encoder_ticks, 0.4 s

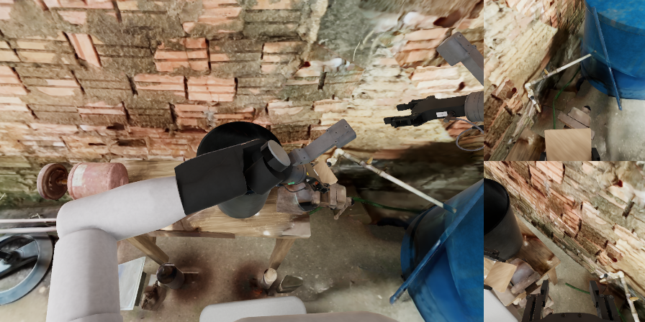R joints 124 78 -110 -87 63 49 48, 513 -354 386, 55 43 -71, 62 -79 0, 54. L joints -82 15 87 -92 -85 47 9, 442 -181 237, 28 -63 -73, -94 -34 -6, 61. Camera 119 54 837, 54 -5 -84, -9 -100 0
3456,2939,798,1062,2762,2606,2595,54,1119,2222,3042,997,1079,2581,2148,61

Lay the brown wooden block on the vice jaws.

3456,2939,798,1062,2762,2606,2595,54,1154,2137,3063,1105,1075,2577,2160,20
